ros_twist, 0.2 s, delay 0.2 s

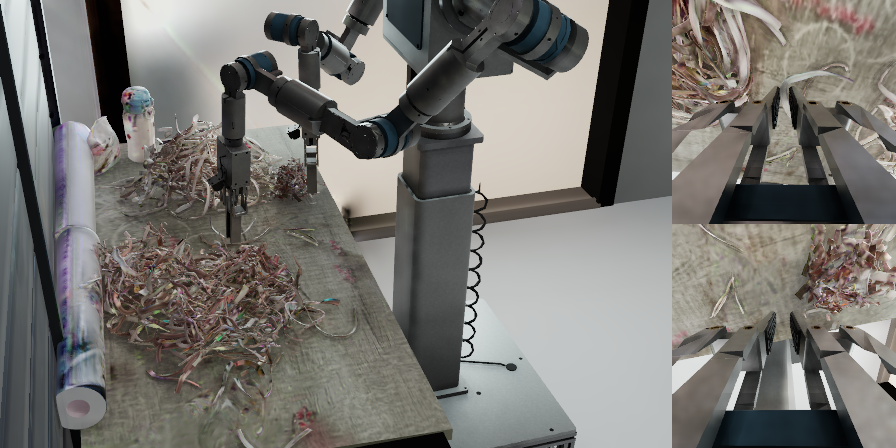R 249 -108 75, 0 2 -100, -25 -97 -1, 19. L 455 20 56, 5 -3 -100, 20 -98 4, 12. Base. Camera 717 1715 1109, -24 -82 -52, -96 28 0

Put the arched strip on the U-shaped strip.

right_twist: {linear: {x: 0.000, y: 0.000, z: 0.000}, angular: {x: 0.00, y: 0.00, z: 0.00}}
right_gripper: {position: 0.020}
left_twist: {linear: {x: 0.008, y: 0.017, z: -0.075}, angular: {x: 0.02, y: 0.03, z: 0.02}}
left_gripper: {position: 0.000}
cmd_vel: {linear: {x: 0.000, y: 0.000}, angular: {z: 0.00}}
